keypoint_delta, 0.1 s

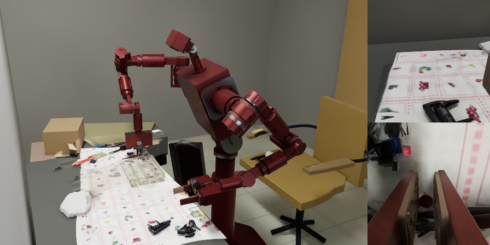R -243 857 1805, 0 100 0, -95 0 -31, 8. L -14 721 1177, -95 7 -31, -31 1 95, 74. Base. Camera 869, 0 34 94, 100 0 0

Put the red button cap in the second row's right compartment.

R499498500494500498505500502 L500500500499500500499500500 B500500500
